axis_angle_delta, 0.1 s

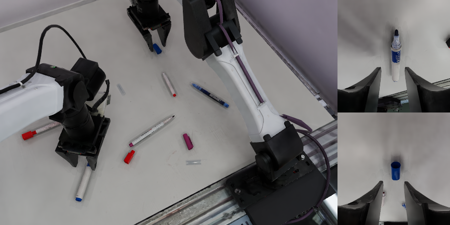R 465 -245 38, -1 -1 -100, 5 -100 1, 34. L 219 56 38, -3 2 -100, -62 -78 0, 38. Camera -110 6 718, 45 -23 -86, -46 -89 0

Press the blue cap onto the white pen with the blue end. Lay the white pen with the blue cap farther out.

right position: 0.1 0.0 0.2; rotation: 0.56 -0.81 0.16 0.6; gripper: 3.4
left position: -0.2 -0.2 0.2; rotation: -0.29 -0.89 0.36 1.7; gripper: 3.8
